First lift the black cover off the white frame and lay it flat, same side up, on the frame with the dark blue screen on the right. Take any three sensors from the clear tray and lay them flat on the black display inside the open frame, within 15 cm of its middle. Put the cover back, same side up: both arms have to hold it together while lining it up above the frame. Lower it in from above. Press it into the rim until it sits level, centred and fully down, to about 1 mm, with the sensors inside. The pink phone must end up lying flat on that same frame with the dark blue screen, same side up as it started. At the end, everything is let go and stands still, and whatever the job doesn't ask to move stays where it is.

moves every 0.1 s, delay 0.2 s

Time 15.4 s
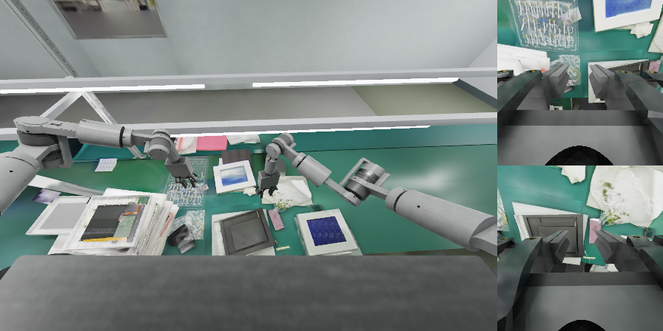C552 R521703353500600500596501528040e583621312 L419690361500600500600500506031e354573338 E500552

L496502498
L496502498
L497501499
L498501499
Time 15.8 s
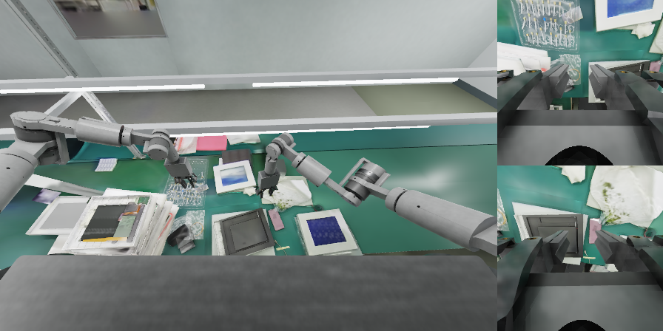C552 R521703353500600500596501528040e583621312 L419690361500600499600500507031e355570339 E500552

hold
hold
R500507500e500507500 L500507500e500507500
R500514500e500514500 L500514500e500514500
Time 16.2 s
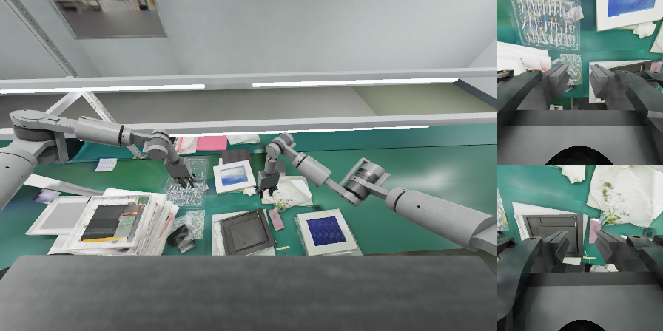C552 R521703353500600500596501528040e583622312 L418690361500600499600500507031e355571339 E500552

R500518500e500518500 L500518499e500517500
R500518500e500518500 L500518500e500518500
R500518500e500518500 L499518500e499518500
R500518500e500518500 L499518500e499517500
